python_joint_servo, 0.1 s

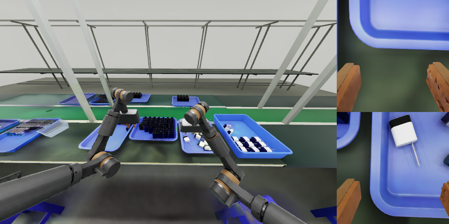R joints 158 -117 58 77 2 -122 -139, 551 -139 167, 40 1 -91, 1 -100 -1, 47. L joints -146 -110 109 -84 4 126 -26, 606 263 170, 21 0 -98, 1 -100 0, 37. Base. Camera 96 0 613, 85 0 -53, 1 -100 0
right.servo_j([2.757, -2.049, 1.021, 1.339, 0.028, -2.135, -2.419])
right.gripper.move(0.047)
left.servo_j([-2.548, -1.921, 1.905, -1.463, 0.065, 2.197, -0.448])
left.gripper.move(0.037)
base.move(0.000, 0.000, 0.000)

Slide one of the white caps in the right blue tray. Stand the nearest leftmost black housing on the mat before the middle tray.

right.gripper.move(0.046)
base.move(0.010, -0.001, -0.001)
